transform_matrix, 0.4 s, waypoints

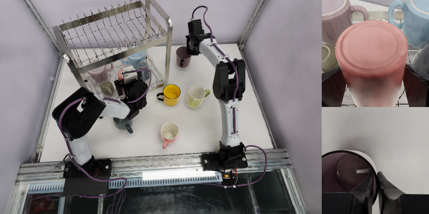R 581 -221 110, 68 -8 -73, -10 -100 2, 7. L 395 135 130, 91 41 -7, 41 -91 -1, 76. Camera -155 -4 857, 47 -3 -88, -6 -100 0
right matrix: 0.728 -0.097 0.679 0.581 -0.058 -0.995 -0.081 -0.221 0.684 0.019 -0.730 0.110; gripper: 0.007
left matrix: 0.070 0.411 0.909 0.395 0.022 -0.911 0.411 0.135 0.997 -0.009 -0.073 0.130; gripper: 0.076

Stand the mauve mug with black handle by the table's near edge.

right matrix: 0.737 -0.052 0.674 0.567 -0.029 -0.999 -0.046 -0.230 0.676 0.014 -0.737 0.125; gripper: 0.000
left matrix: 0.069 0.412 0.908 0.395 0.021 -0.911 0.412 0.135 0.997 -0.009 -0.071 0.130; gripper: 0.057
